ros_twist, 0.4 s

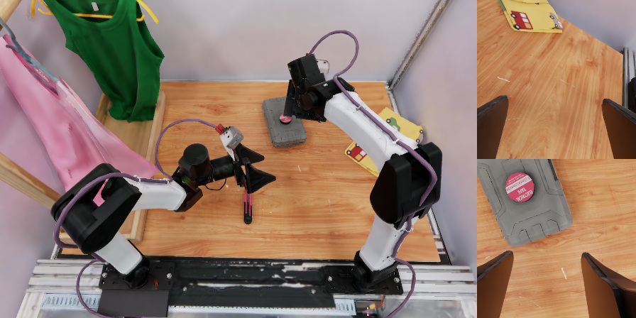R 437 -159 184, 65 -12 -75, -17 -98 0, 65. L 260 -41 175, 32 -95 0, -87 -30 39, 87. Camera -118 11 854, 51 3 -86, 2 -100 -2

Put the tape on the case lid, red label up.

finished: true
